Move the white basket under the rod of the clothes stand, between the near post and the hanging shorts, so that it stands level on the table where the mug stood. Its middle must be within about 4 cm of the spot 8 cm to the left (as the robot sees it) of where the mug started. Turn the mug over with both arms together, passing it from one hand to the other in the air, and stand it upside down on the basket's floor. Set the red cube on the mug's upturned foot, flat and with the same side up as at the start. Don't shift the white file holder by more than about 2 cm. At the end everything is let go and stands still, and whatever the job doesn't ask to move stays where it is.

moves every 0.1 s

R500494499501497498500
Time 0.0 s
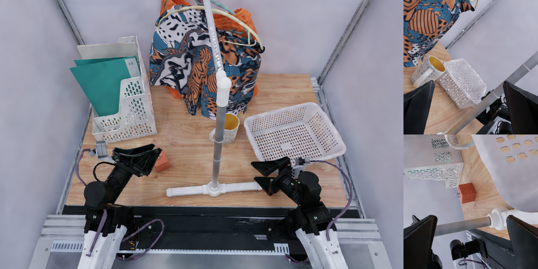C559 R548707338446531578525595479084 L462666341553468579540428444084

R500488498502494496500
R499475495504488491500
R497460491508482488500
R493450490511474484500
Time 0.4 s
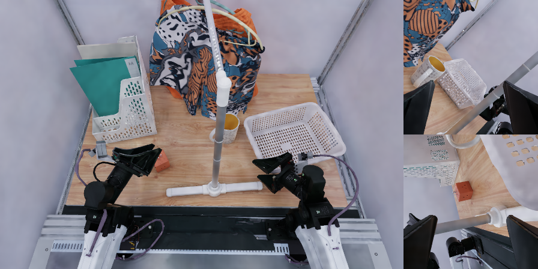C559 R550701338445536575534592481084 L462666341553468579540428444084

R490450489513469482500
R486462493512466479500
R484472496513464479500
R483485503513464478493
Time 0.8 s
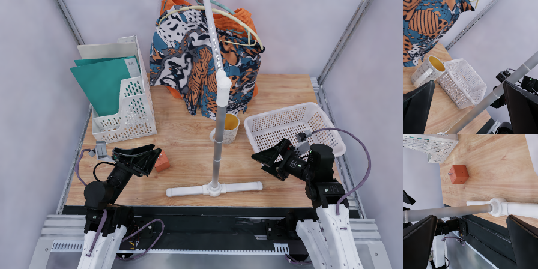C559 R548690340436541565551586497084 L462666341553468579540428444084

R482493509513465479493
R480499515514465479491
R480502519515465479500
R480502523516465479493
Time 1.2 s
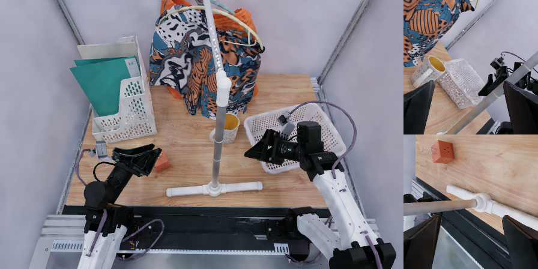C559 R542691347428554543567571523073 L462666341553468579540428444084

R481502526517466479500
R482505527517466479493
R484504527517467479495
R485506528516467478493
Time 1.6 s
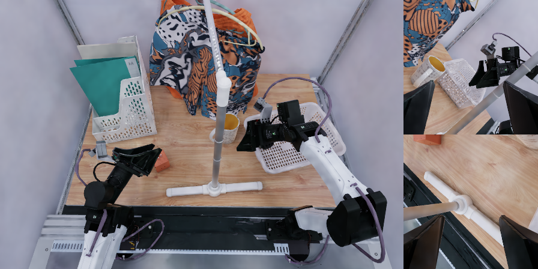C559 R535693357428564527567553552065 L462666341553468579540428444084

R486508528515467477495
R487509526514467477493
R488509525513467477495
R489509523511468477493
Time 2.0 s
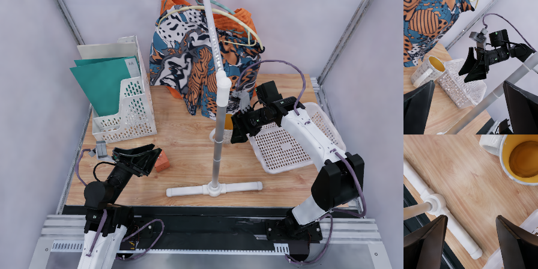C559 R529695369437576516556531577057 L462666341553468579540428444084

R490509522510469477500
R491509520509470477494
R493509518509470478500
R495508515508472479494
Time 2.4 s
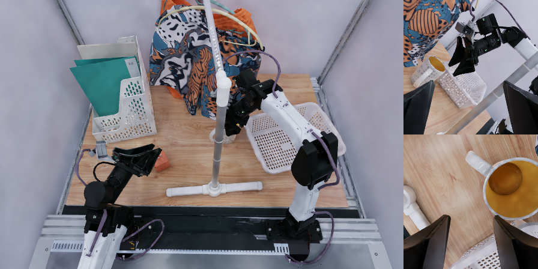C559 R524698377449585510540513591051 L462666341553468579540428444084

R496508513507474480500
R498506509505479483500
R499504506503482486500
R502502499501488490500
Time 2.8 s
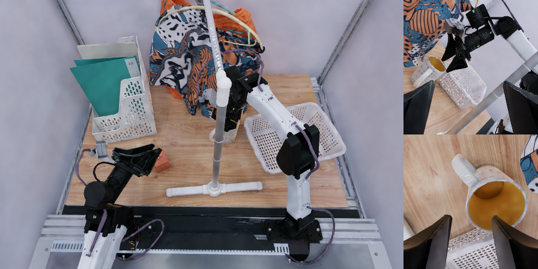C559 R521700384462592508520500598048 L462666341553468579540428444084

R504500495499492494500
R504499491498495496500
R501498492498497498500
R500497493498497499500
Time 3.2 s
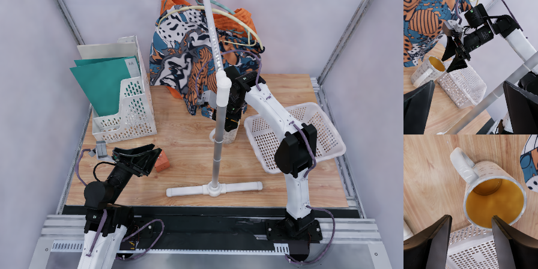C559 R523701384466594506516499599048 L462666341553468579540428444084

R498497494
R498497495
R498499496
R499501496
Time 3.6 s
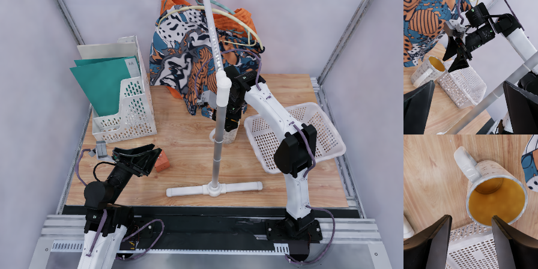C559 R523700383466594505514500599048 L462666341553468579540428444084

R499502498
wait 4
R498507499
R498514499
R497525499
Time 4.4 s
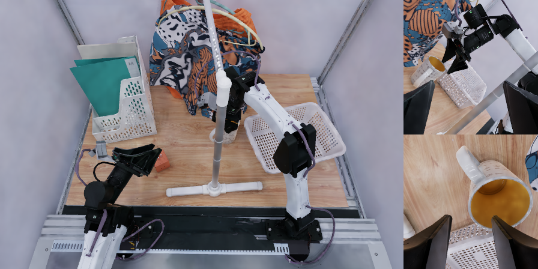C559 R523703382467594503514502599048 L462666341553468579540428444084

R496532500
R495529502503500502500
R494524505505500503500
R493516507506500504500
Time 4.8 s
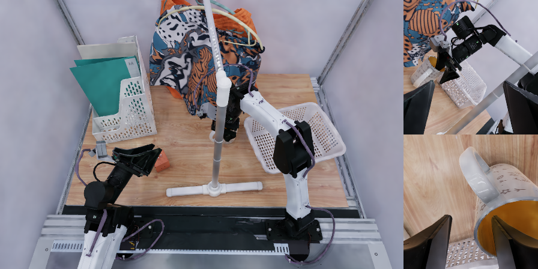C559 R523714380469595499513506599048 L462666341553468579540428444084

R493511507507500504500
R494505507506500504500
R495503505505500503500
R496497505505500503500
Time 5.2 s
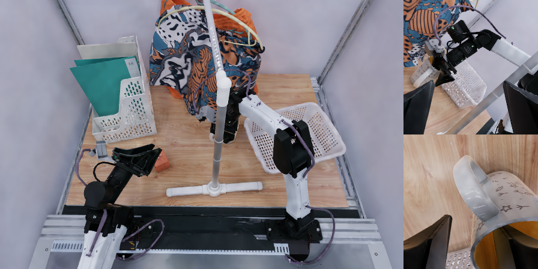C559 R522720381468595500513504599048 L462666341553468579540428444084

R497495503504500503500
R499495501503500502460
R499494500503500502460
R500494500503501502464
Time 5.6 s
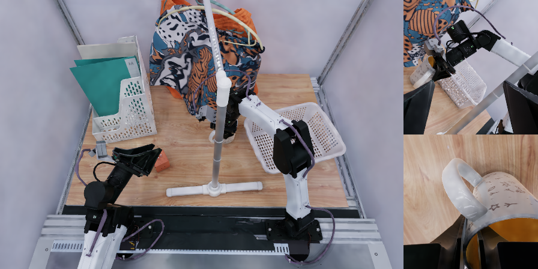C559 R521720382467594502512502599010 L462666341553468579540428444084

R500494499502501501490
R501494499502501501491
R501494499502501501491
R498487499502500502491 L501500501499501500500
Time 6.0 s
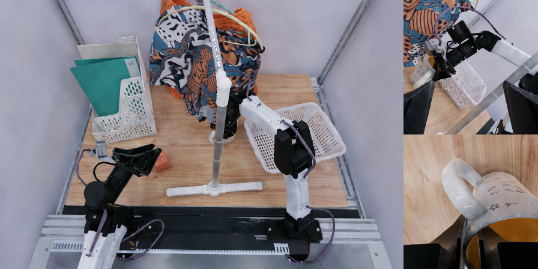C559 R521720382466594503512501599010 L462666341553468579540428444084

R496480499502500502491 L502500502497502499500
R492467499503500504491 L503500504495503498500
R488453500503500505491 L504499505493504497500
R484440502505500507491 L505497506491505495500
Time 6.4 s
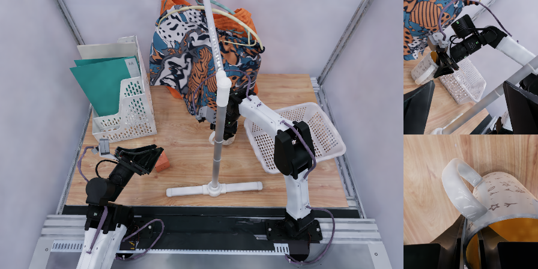C559 R520717380467594501512503599010 L463669343555474579538424448084

R481432506507500509491 L506492505490506494500
R482436504508500511491 L508488505489508493493
R485441499507499511491 L508483506488509492493
R487447495508499514491 L509483506487510491492
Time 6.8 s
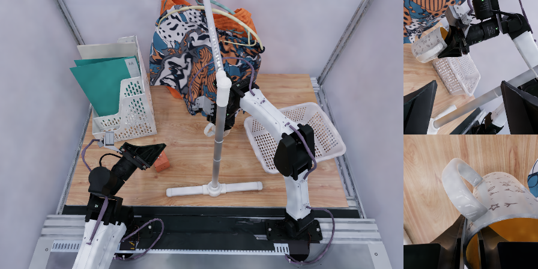C559 R516704381461592504511500599010 L466672346560485579531414460077

R487446495510498518491 L510482507486510490500
R487448495514497523491 L512481505487511490495
R487454496516497526491 L512480505487511490500
R487460499517496529491 L511480506487511490494
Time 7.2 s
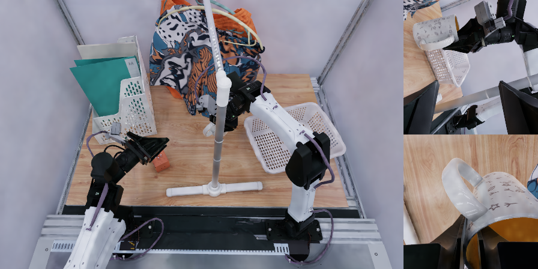C559 R515696374448585507508497600010 L469672350566495575521405475072

R484462504519496531491 L511481507487511490500
R482460510521496534491 L511481507487511489494
R482457512523496535491 L511481507487511489500
R480451513525495537491 L511479507487511490495
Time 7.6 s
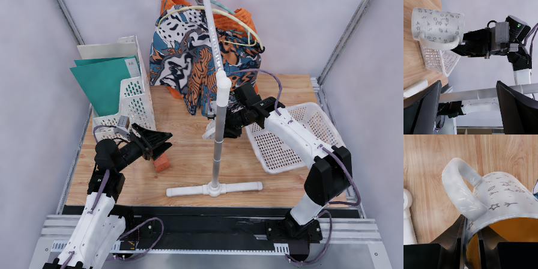C559 R515695369433574511508492599010 L472674352572504569512401492066

R479447513526495538491 L510478508488511490500
R478444513526494538491 L510477508488511490495
R479442513526494537491 L510481508487511490500
R480441513526494535491 L511481507487511490495
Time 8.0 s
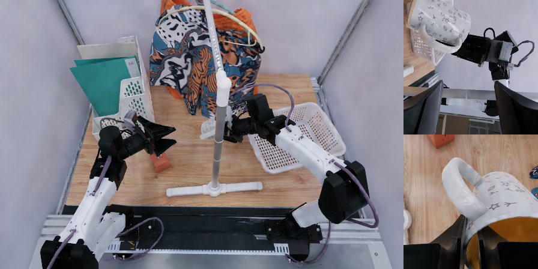C559 R513693366415550517510483598010 L476673356580510559504401512060

R482440511527494534491 L511480507487511490500
R485440510527494532491 L511480507487511490495
R487439509527495531491 L511481507487511490500
R489438509527495530491 L510480505489510491495
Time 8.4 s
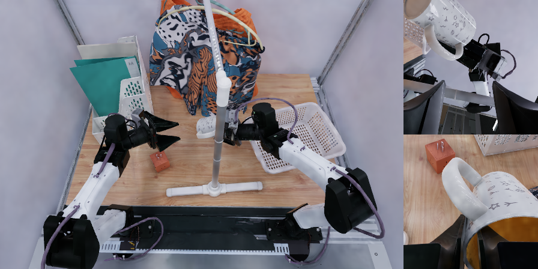C559 R511690364406529518512478597010 L479674360585515550498405532055

R491437508527495529491 L510480504491510492500
R493437507527496528491 L508480502493509493500
R494437506527497527491 L507481502494508493500
R496439505527497525491 L506482500495507494500
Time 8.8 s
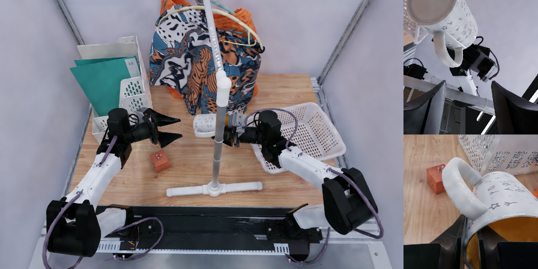C559 R509686363402510518514473595010 L481674363589515543494410543053

R497442505526498523491 L506483500497506495500
R498449507523499518491 L505482499500505496500
R500458509519501514491 L504482498502504497500
R501465510516502510491 L503483498503503497500
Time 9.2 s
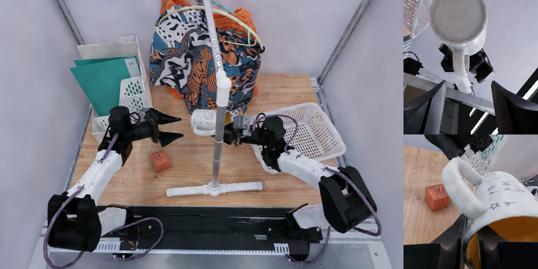C559 R508680362401497515515467593010 L481673363590515540493412548053

R502470511514502508491 L502483498504503498500
R502473512513503507491 L502484498504503498500
R502475512513503506491 L502484498505503498500
R502476512512504506491 L502486499504502498500
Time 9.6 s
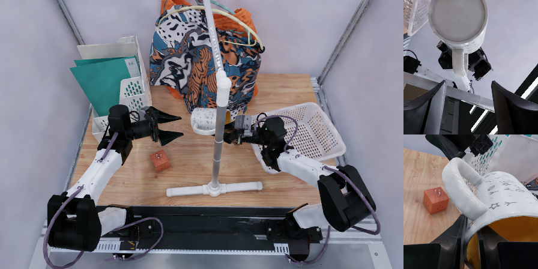C559 R508679362401494514515465592010 L482671363591513539493412546053

R502476510511503506491 L501491499503501499500
R501477508510502505491 L501495499
R500480506509502504491 L500498500
R500484504506501503491
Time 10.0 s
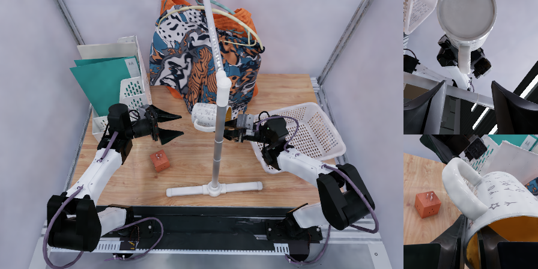C559 R508675364402490515518459589010 L482669363592512538493411545053

R500490502504501502491
R500496501
hold
hold
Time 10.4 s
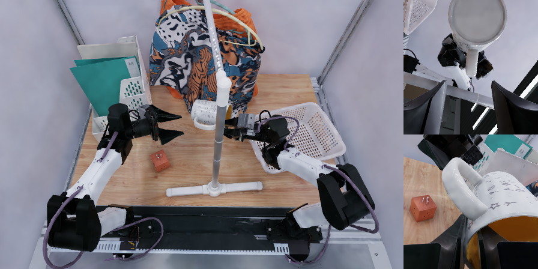C559 R508672364402488515518456588010 L482669363592512538493411545053

hold
hold
hold
hold
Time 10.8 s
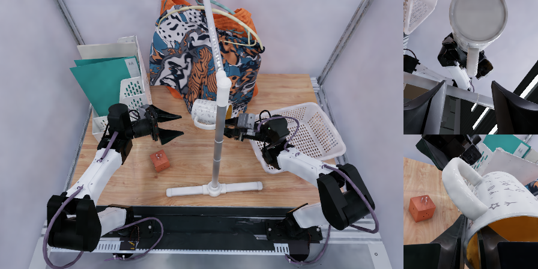C559 R508672364402488515519456588010 L482669363592512538493411545053

R500502499
R500502499
L507498498502500500500
L513495496505501500500
L525494497507501499500
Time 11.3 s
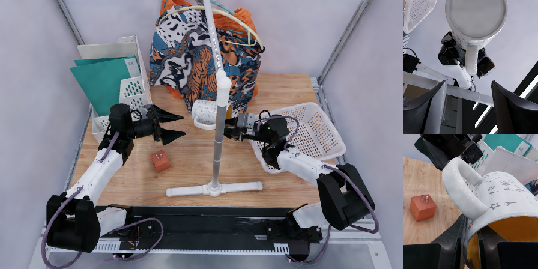C559 R508673364402488516519457588010 L484669362592511537493410544053

L531494500508500499500
L532498508506499499500
L530503516503497500500
L525506521501495500500
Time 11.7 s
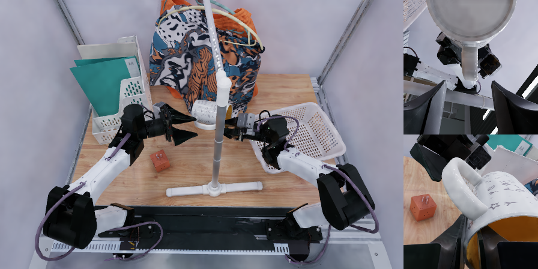C559 R508673364402488516519457588010 L494667360594508533495408538053

L521504521501495500500
L517502516501495500500
L513501515501496500500
L508501511500496500500
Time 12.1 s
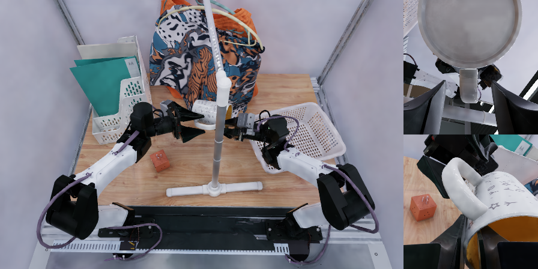C559 R508673364402488516519457588010 L500668363594508534494407537053

L504502510500497500500
L501503508500497500500
L501503507
L501503506
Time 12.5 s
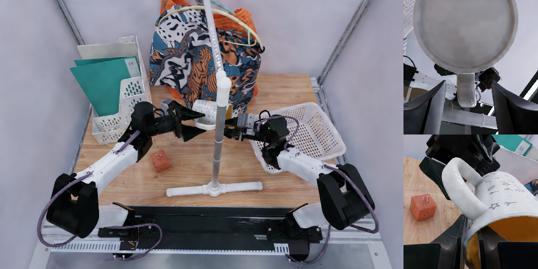C559 R508673364402488516519457588010 L501667364593508535494407537053

L501504506
L501504505
L500502503
hold
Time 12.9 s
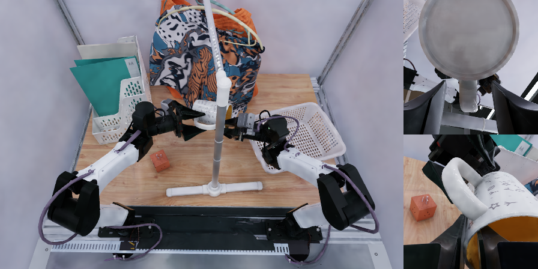C559 R508673364402488516519457588010 L501669366593508537494407537053

hold
hold
hold
L501500500500500500485
L501500501500500500485
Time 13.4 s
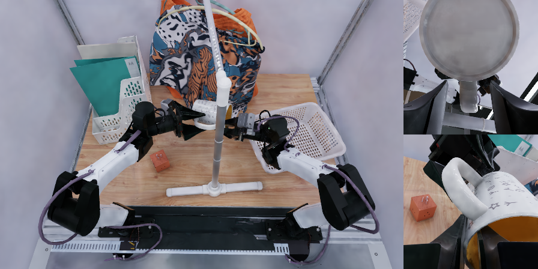C559 R508673364402488516519457588010 L501669366592508537493407537049

L501501501500500500460
L501501501500500500462
L501501501500500500470
R499502499 L500499501499500500486
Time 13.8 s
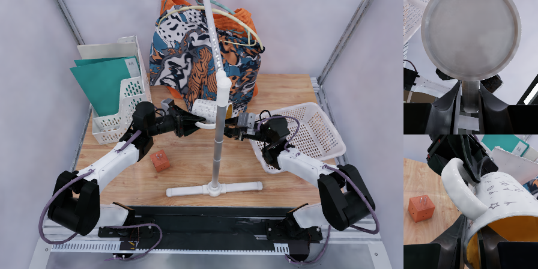C559 R508672365402488517520457588010 L501669366592508537494407536015

R499502499 L500500501498500500486
R499502499 L500500501498500500486
R500502500500499499526
R499502500500499499526
R499503500500499499523
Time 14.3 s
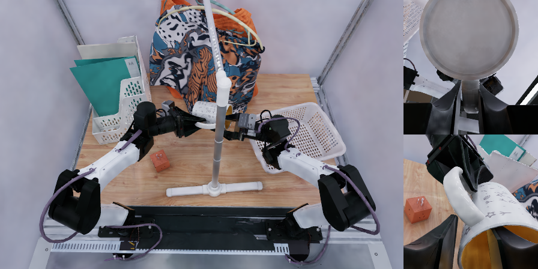C559 R508671365402486516521454586033 L501671366592511537494409540015

R498508500495499499500 L500493500504500499490
R499508500495499499500 L499491499506500499490
R499508500495499499500 L499491499506500499490
R499508500495499499500 L499491499506500499490
R506506497495499499500 L500491499506500499490
R513505495495499499500 L500491499506500499490
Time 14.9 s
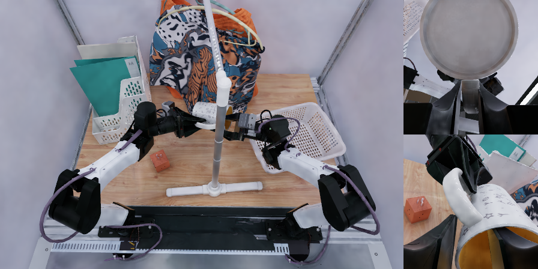C559 R509671364402486516520454586035 L501671366592511537495409541015

R528501488496499499500 L500491499505500499490
R542498483496500499500 L500491499504500498490
R554501477494502499500 L498491499504501498490
R559505475490502499500 L495492500503501498490
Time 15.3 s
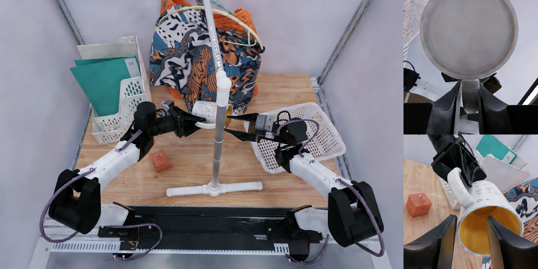C559 R522665360402485516522450584035 L501671367592511538494408539015

R552514480482506501500 L495492500506503502490
R543520484474509503500 L495492500509505506490
R533526489466513506500 L495490501515508512490
R530529495460516508500 L495494502518510517490
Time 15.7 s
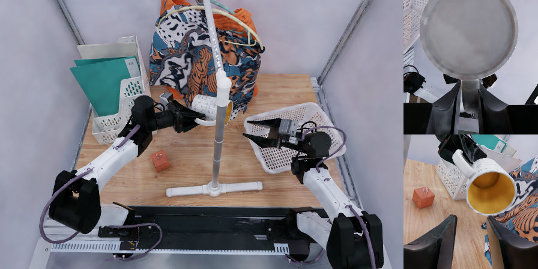C559 R536664354405485526530460586035 L501665368592510537500403526015

R530534501456520510500 L495502501518512522490
R531539507452523511500 L495512501517513525490
R532543510450525512500 L495521501514513528490
R533545511450526512500 L494525501513513529490
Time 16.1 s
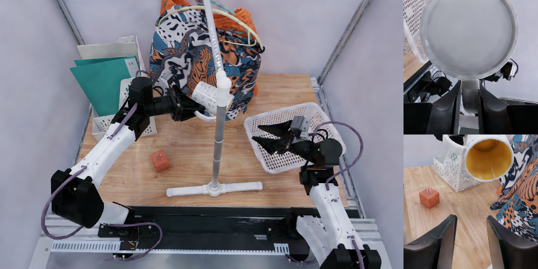C559 R544665352412488546547488587035 L500658371592519533520402498015

R534546511450527512506 L493525499513513529490
R534545509451527512506 L492524499514512528490
R535540507452527512505 L492524498514512528490
R535537505454527511500 L492525498514512528490
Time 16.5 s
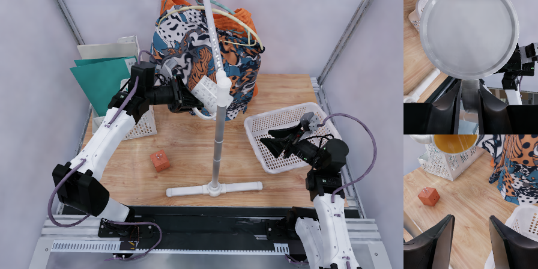C559 R553671353426500567566521573041 L498657374589533532542413473015

R535538503454527512500 L492526499514512529490
R535540500454527512500 L493526497513512529490
R535540497455526512500 L492527497513512529490
R535539496456526511500 L491527498514512528490
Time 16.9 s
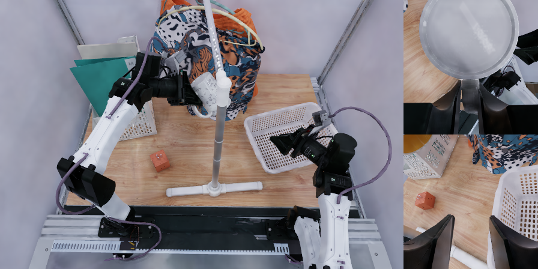C559 R562675355443519580577548543041 L497657377582546534557434451015

R536540495456526511505 L490528499514512528490
R536541493456526511505 L490528500515512528490
R538541491456526511500 L490527502515512528490
R539541488457525511500 L490526502516512528490
